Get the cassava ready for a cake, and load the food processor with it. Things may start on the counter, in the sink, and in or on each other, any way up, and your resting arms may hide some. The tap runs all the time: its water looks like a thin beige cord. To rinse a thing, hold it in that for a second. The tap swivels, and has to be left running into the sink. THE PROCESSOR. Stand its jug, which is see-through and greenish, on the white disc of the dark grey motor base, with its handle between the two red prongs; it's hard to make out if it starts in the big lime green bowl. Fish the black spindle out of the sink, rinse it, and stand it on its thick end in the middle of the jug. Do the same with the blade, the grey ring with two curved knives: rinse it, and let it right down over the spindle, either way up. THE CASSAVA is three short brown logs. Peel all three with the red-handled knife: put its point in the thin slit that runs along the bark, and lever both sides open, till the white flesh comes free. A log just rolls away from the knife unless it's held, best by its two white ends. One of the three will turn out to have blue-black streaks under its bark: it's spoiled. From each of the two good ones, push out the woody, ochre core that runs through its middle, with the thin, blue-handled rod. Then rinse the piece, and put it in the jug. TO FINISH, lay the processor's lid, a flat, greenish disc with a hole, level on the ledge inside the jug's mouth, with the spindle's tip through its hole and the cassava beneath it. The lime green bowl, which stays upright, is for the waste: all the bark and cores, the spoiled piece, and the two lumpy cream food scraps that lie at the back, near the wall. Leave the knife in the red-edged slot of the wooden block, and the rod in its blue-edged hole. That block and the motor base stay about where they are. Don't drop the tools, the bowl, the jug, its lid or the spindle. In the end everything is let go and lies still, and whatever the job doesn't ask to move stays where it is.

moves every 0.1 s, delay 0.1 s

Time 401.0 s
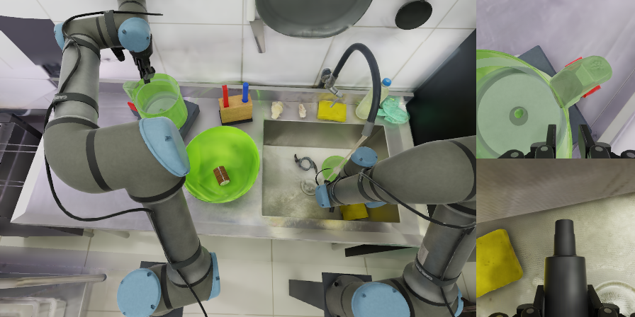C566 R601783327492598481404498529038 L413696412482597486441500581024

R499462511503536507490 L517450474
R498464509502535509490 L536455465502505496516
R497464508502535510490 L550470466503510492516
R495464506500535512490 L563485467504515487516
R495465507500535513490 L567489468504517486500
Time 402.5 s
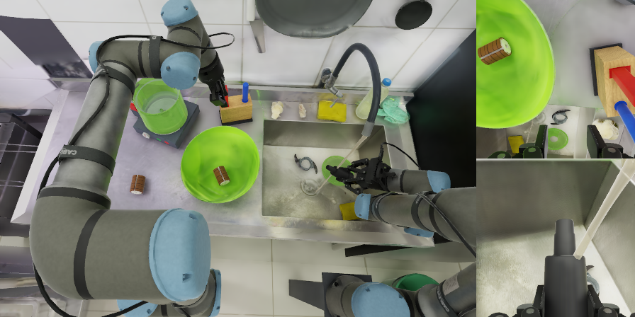C566 R592739337435565538539485591038 L491680376528596496500505600040

R494486504500520523490 L570519478498517488500
R495489503500516518490 L570521478497517488500
R497495501500508509490 L569524480496516488500
R498498500500504504490 L570524480496516488500
L569526481496516489500
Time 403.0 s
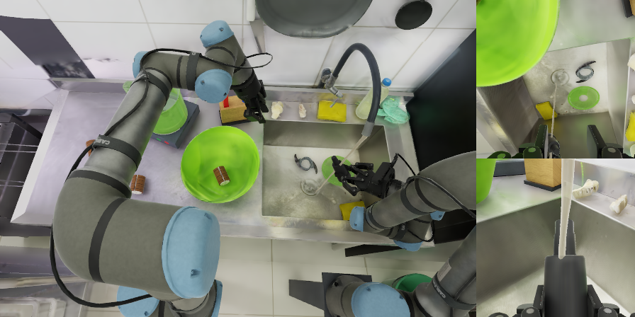C566 R590734339431546556563500578038 L522689367544588483527506596040

L569525481496517489500
L569525481496516488500
L569525481496516488500
L568526480496516488500
L567526480496516489500
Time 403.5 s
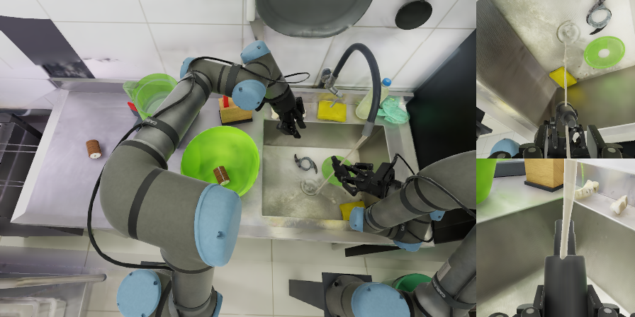C566 R590734339431546556563500577038 L554701359552578466551504586040

L557528479497512492500
L549529479498508495500
L536532478499503498500
L531534477
L522528480
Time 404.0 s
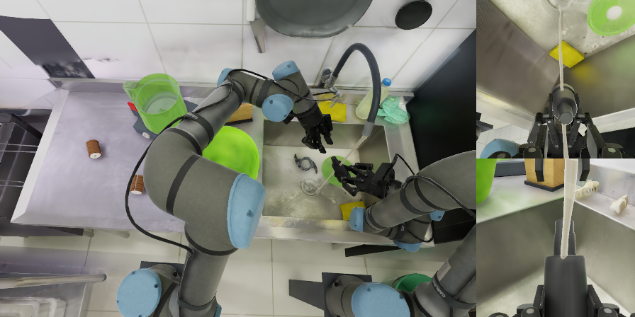C566 R590734339431546556563500577038 L577714350554571455563501578040

L517522485
L509511492
L504505496
hold
hold
